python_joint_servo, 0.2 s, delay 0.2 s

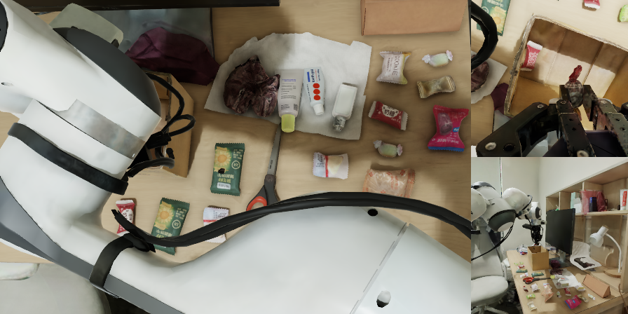R joints -6 60 64 -64 -52 104 44, 681 382 218, 8 8 -99, -11 99 7, 20. Camera 469 132 868, 19 12 -97, -14 -98 -15
arm.servo_j([-0.098, 1.052, 1.118, -1.114, -0.911, 1.814, 0.762])
arm.gripper.move(0.020)

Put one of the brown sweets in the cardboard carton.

arm.servo_j([-0.069, 1.093, 1.085, -1.088, -0.944, 1.802, 0.803])
arm.gripper.move(0.021)
